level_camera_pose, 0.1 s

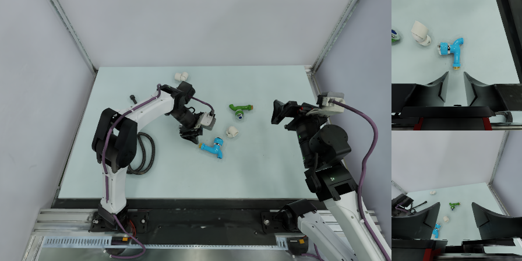R 275 533 407, -1 -5 100, 98 18 2, 87. L -5 777 434, 63 73 -28, -38 -3 -93, 40. Camera 853, -2 86 51, 100 2 0
R569633352499495600598518502087 L499694358563573472462497407040

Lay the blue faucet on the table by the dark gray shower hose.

L500694359563573473462498407040
